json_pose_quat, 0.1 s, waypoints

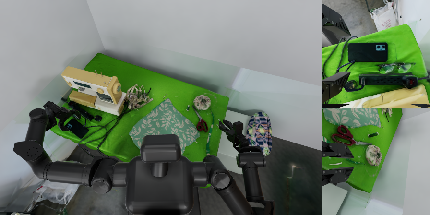R 380 -415 104, 82 22 -53, 26 -97 -1, 23. L 396 582 121, 2 -1 -100, 80 -60 2, 94. Camera -150 -22 1275, 49 1 -87, -2 -100 -2
{"right": {"position": [0.380, -0.415, 0.104], "rotation": [0.066, -0.868, -0.114, -0.479], "gripper": 0.023}, "left": {"position": [0.396, 0.582, 0.121], "rotation": [0.011, 0.894, 0.447, 0.005], "gripper": 0.094}}

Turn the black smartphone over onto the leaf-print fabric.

{"right": {"rotation": [0.069, -0.867, -0.116, -0.479], "gripper": 0.024}, "left": {"position": [0.398, 0.590, 0.091], "rotation": [0.009, 0.902, 0.431, 0.018], "gripper": 0.095}}
